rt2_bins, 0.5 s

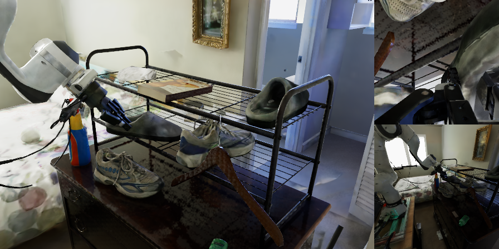R 572 144 209, 52 -45 -72, 68 73 3, 21. Camera 112 -642 576, 63 68 -38, 73 -68 0

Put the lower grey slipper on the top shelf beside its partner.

0 128 128 128 128 128 128 255
